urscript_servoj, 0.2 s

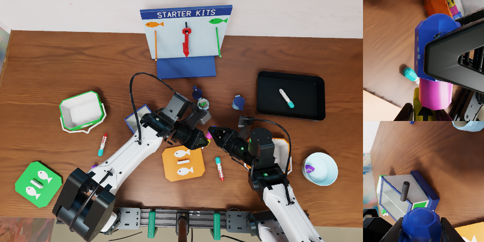R joints 14 69 27 6 -32 60, 296 -94 145, 56 67 -50, -20 -48 -86, 24. L joints -34 103 69 -35 45 -11, 262 -63 131, -16 -72 -67, -48 -54 69, 15. Camera 145 6 874, 25 1 -97, 3 -100 0
servoj([0.2437, 1.2001, 0.4627, 0.1113, -0.5575, 1.0422]) # right
rq_move(193) # right
servoj([-0.5912, 1.8031, 1.2035, -0.6045, 0.7790, -0.1843]) # left
rq_move(216) # left

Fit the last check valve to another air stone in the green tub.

servoj([0.2413, 1.2060, 0.4616, 0.1067, -0.5638, 1.0402]) # right
rq_move(255) # right
servoj([-0.5876, 1.8001, 1.2196, -0.5973, 0.7877, -0.1841]) # left
rq_move(255) # left
